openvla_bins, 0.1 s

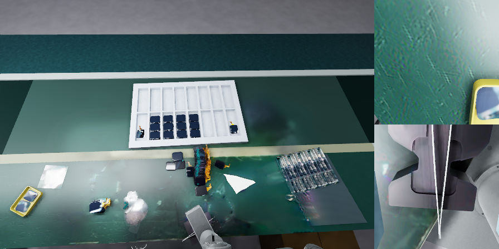R 48 347 566, -2 43 90, 49 79 -37, 48. L -738 291 560, -3 43 90, 38 -83 41, 58. Camera 770, 3 -43 -90

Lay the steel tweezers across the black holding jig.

done
